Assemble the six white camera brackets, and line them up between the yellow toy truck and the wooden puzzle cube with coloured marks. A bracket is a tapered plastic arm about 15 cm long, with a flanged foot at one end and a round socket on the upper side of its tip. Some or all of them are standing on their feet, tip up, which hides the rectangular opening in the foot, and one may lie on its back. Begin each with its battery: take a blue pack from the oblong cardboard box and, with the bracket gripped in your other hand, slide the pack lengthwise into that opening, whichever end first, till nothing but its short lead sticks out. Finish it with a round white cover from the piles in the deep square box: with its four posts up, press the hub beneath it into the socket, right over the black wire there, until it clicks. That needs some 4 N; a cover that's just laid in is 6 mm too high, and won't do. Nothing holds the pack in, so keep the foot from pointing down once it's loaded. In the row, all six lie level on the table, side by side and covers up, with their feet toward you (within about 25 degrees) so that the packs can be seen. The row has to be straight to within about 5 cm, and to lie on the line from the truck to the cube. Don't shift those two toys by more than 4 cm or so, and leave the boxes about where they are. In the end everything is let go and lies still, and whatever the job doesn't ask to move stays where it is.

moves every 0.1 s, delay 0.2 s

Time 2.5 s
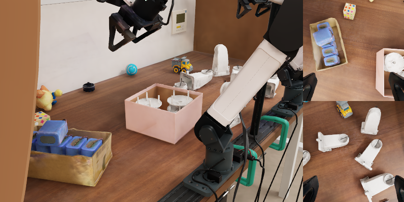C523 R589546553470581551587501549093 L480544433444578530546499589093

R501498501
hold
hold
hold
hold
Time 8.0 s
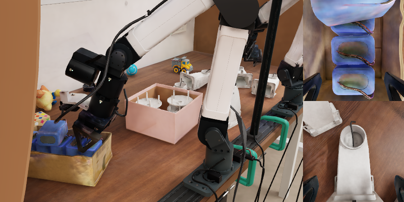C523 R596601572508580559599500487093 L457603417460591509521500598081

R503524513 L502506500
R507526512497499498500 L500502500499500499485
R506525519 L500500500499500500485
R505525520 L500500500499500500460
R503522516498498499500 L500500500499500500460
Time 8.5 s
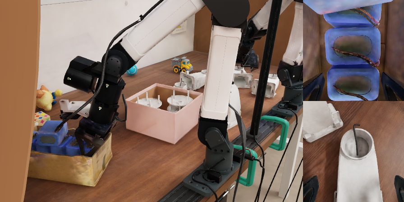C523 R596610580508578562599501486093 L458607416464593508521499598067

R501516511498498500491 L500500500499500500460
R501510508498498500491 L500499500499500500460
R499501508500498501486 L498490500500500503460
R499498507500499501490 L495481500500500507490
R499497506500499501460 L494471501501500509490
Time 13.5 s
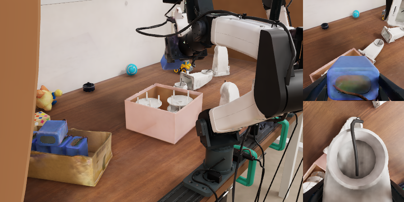C523 R529573522493600503599506515062 L516558471472540587595500531057

R485510482496500503490 L513488511505506506490
R488511483496500502490 L513487511506507506490
R492513483496500499490 L511488508505506505490
R495514485496500498490 L509490506504505505490
R496513487497500498490 L509489506504505504490
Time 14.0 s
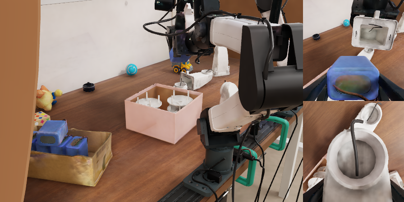C523 R522578517489599498598511516062 L521557476477536590597503523057

R497511487497500498490 L508488505504505504490
R499511487497500498490 L508488505504504504490
R498511488497500498490 L508487505504505504490
R499511488498500498490 L508487505505505504490
R500510489 L506487504505504503490
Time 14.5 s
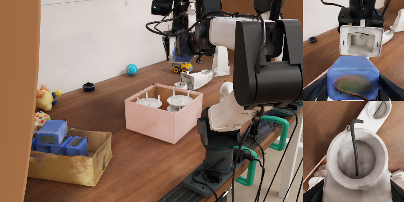C523 R520581515489599495598511517062 L524557478480535591598505519057

R501508491 L506488503504503503490
R503506492 L505491501503503502490
R503506493 L504490501503503502490
R503505493 L503489500504502502490
R503505493 L503489500504502502490
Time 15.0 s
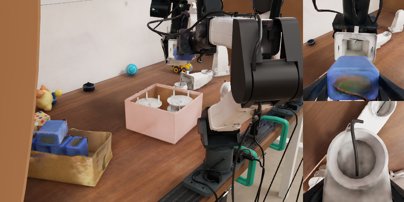C523 R519582514489599495598511517062 L524556479481534592598506518057

R502504494 L503490500503502502490
R502503497 L503492500503502501490
R501502499 L503493500
L502494500
L502497500
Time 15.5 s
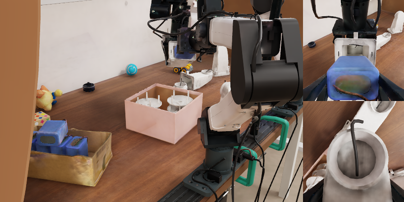C523 R520583512491599494598510516062 L525555479481532593598507517057

L501498500
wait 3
L501499506500501500490
L500499511
L500501510
L500501510499502501490
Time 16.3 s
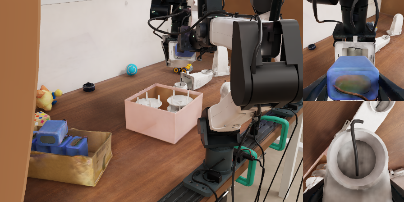C523 R520583512491599494598510516062 L525554480482530594598507517057

L500498511
L500498512
L500498508
L499497507
L499496508
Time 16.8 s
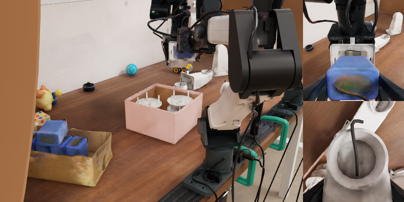C523 R520583512491599494598510516062 L525556483483532593599508515057

L498499509
L498501508
L498501506
L499501504
L499501502
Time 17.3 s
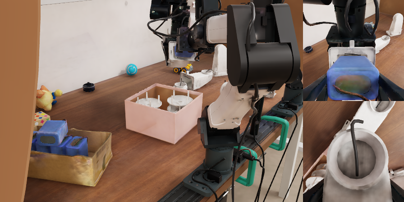C523 R520583512491599494598510516062 L525556485483531594599508515057

L498501502
L498501502
L499501502
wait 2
L499499501
hold
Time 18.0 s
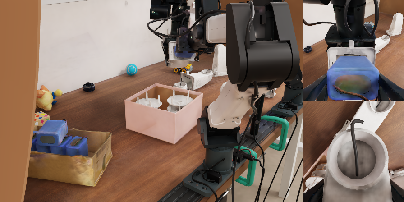C523 R520584513492599495598509516062 L525556486484531594599508515057

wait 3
L498500503
L497502505
L496504506
L496506506
L496508509
L496510510
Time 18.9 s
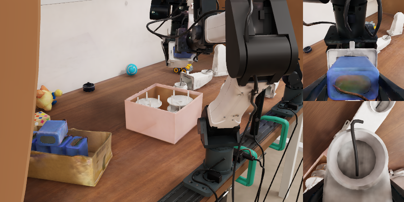C523 R520584512491599494598510516062 L524558488484532593599508515057

L497511510
L498508505
L499507504
L499507503
R501499498 L498508505
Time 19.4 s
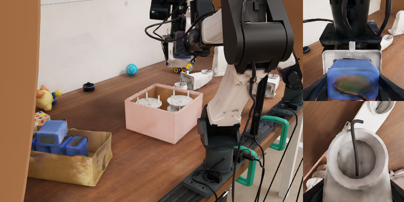C523 R520583513491599495598510516062 L523560492483532593599508515057

R501500498 L498508504
R501500498 L498509504
R501500497 L499508503
R501500497 L499506501
R501500498 L500504499
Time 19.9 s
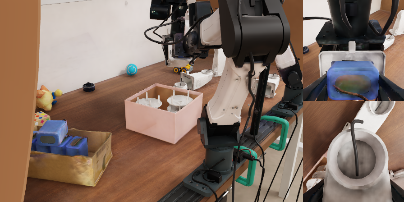C523 R520583513491599495598510516062 L523563495483532593599508515057

R501500498 L500504498
R501500498 L500503498
R501500498 L500504498
R501500498 L500503498
L500503498
L501502498
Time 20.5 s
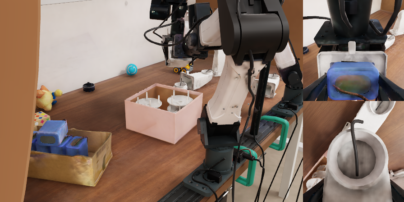C523 R519583513491599495598510516062 L523563495483531593599508515057

L500502498
hold
hold
hold
hold
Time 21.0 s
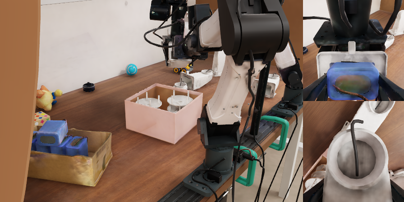C523 R520584513492600495598509516062 L523563495484531594599508514057

hold
L500500500500500500514
L500500500500500500513
L500500500500500500511
R499498504 L499506499
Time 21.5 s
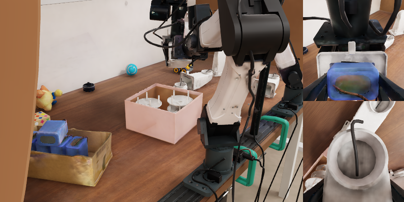C523 R520584512492599494598509517062 L523562495484529594599508514068

R499498505 L499507500
R499497505 L499506500
R499498505 L502500492
R499498505 L503494484
R499498504 L504484479
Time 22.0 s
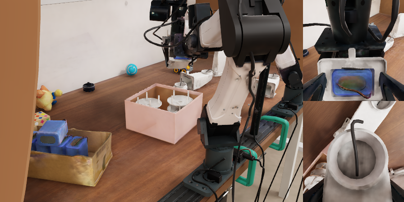C523 R520584511492599494598509517062 L523563495484531594599508514068

R499498502 L505477478
R499498502 L504482487
R499498502 L502485496503499500500
R499498502 L500491500
R499498502 L500491501
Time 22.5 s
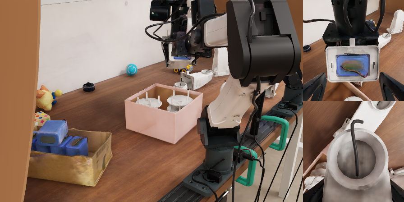C523 R520584511492599494598509517062 L524559487484532594599509514068

R499498502 L500491501
R499498502 L501491501
R499498502 L501492501
R499498501 L500494501
L499496500
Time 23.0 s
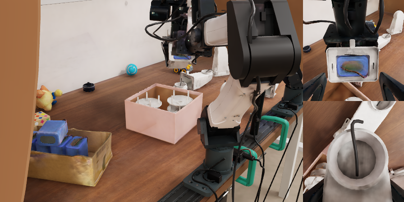C523 R520584512491599494598509517062 L524558487485531594599509513068

L500498500
hold
hold
hold
R491488504503496502490
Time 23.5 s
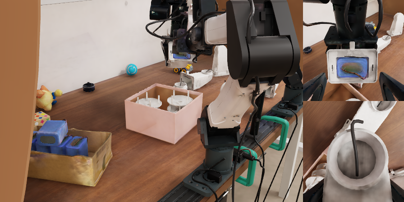C523 R519584512491599494598510517062 L524557487484531594599508515068

R482477509506492503490
R476474511509490503490
R471488514512487502490
R468498516514485501490
R476506512511488499490
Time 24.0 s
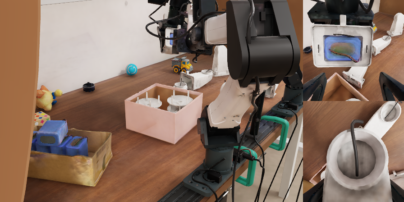C523 R512570516482598501595517524062 L524557487484530594599508515068

R478510510511488500490 L490511496496497497487
R476511509512487502490 L480523492491494495487
R479512507511488501490 L480523492492493494493
R474516508512487501490 L478526492491493493485
R470520510514486500490 L477533491488493492486
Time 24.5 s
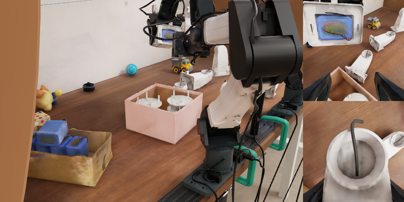C523 R503567522473596513590520539062 L520561485479536591598507520056

R472522508512488499490 L480531492489494492494
R472528509513487497490 L480530492490494492486
R468532510514485498490 L478532491489493491486
R472530508513487497490 L481530492489494492493
R476538507512487494490 L483528493491495492493
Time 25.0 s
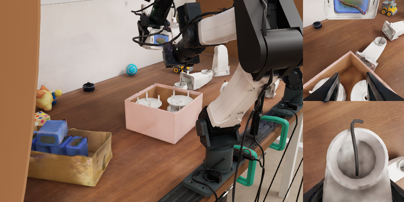C523 R491569528465591523582519554062 L510572481472551581595503531029

R474544508513486494490 L482525494492495493493
R472545508513486496490 L481526493491494493500
R479552508512487494490 L488527495494497494500
R483560507512488493490 L494526498497499496500
R484564507511489493490 L498528499499500497500
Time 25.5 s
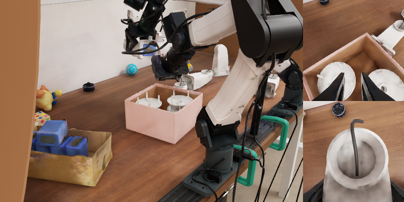C523 R479576532456585531573513567062 L502582478469563571592501540022

R487566508510490492490 L502531495496500496500
R488566509509492492490 L503527492495500495500
R491564508507493492490 L502519494497500496500
R493564509505495492490 L502517494497501497500
R495560509503497492490 L502517494497501497500
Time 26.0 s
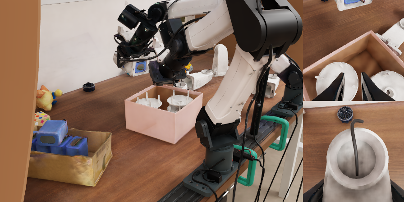C523 R470591535451580535564506577062 L502585479468562572592500540022

R496556510502499493490 L502517494497501497500
R497545507501499494490 L502514496498501497500
R496536503501499496490 L501508498
R493527501 L501503499
R492524499
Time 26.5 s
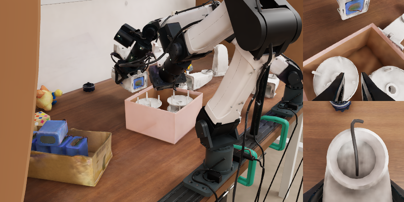C523 R468607538455582535562501578062 L502589478470564571592498540022

R494525498
R496527498
R496527497
R495526497
R495525497
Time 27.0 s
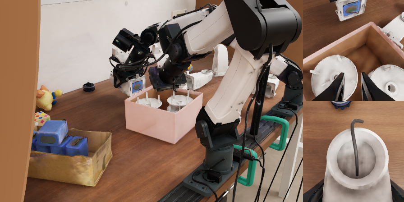C523 R466610538454582535562501578062 L502589478471565571592498539022

R496523497
R498520498
R498518498
R499517498
R499517498
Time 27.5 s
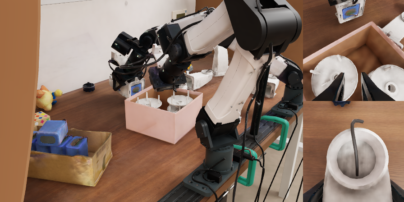C523 R466612538454582535562501578062 L502589478471564571592498539022

R499517498
R500516498
R500511498
R499502498
R498497498
R498496498
